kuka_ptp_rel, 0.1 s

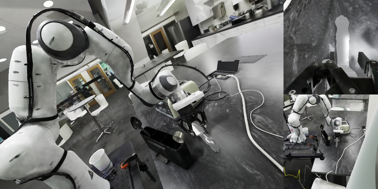R joints 9 36 -1 -118 -44 135 -39, 527 -22 25, -9 -52 -85, -99 14 2, 47. Camera 326 -429 473, 13 94 -30, 84 -27 -48

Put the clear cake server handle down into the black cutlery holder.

PTP_REL {A1 -0.14, A2 -0.10, A3 0.02, A4 -0.21, A5 -0.04, A6 0.37, A7 0.02}
GRIP(42.3)
